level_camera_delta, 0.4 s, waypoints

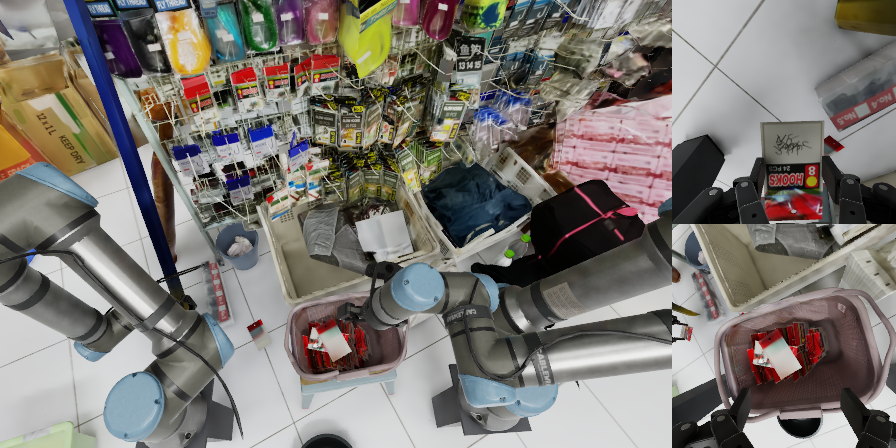R 67 838 267, -22 97 13, 97 23 -7, 88. L -480 1192 362, 33 93 -16, 28 6 96, 59. Camera 1380, 0 84 55, 100 0 0

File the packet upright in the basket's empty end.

R473458492540403509500 L599400508487505489485
